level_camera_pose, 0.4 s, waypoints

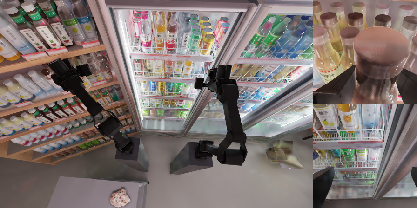R 304 594 495, 5 66 75, 100 2 -8, 85. L -472 554 545, -39 44 81, 90 -1 44, 36. Camera 1012, 0 86 51, 100 0 0
R576648374505566575600502492085 L382639386461544581590499544036

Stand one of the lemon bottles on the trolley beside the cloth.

L357653360433546558565498576000
